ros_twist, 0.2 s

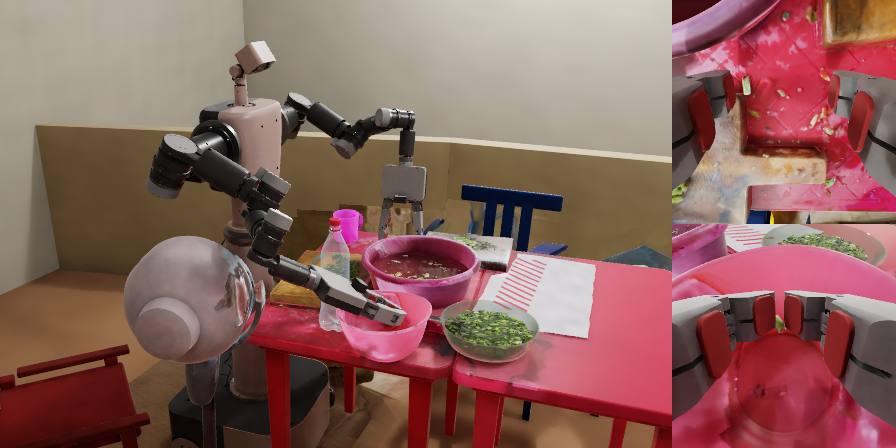R 628 -367 84, 66 56 -51, 64 -77 -1, 13. L 486 172 61, 2 -23 -97, -100 2 -3, 106. Camera 957 -1736 844, -32 88 -34, 94 35 0

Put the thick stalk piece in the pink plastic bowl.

right_twist: {linear: {x: 0.007, y: 0.012, z: -0.053}, angular: {x: -0.14, y: 0.08, z: 0.02}}
right_gripper: {position: 0.013}
left_twist: {linear: {x: 0.000, y: 0.000, z: 0.000}, angular: {x: 0.00, y: 0.00, z: 0.00}}
left_gripper: {position: 0.106}
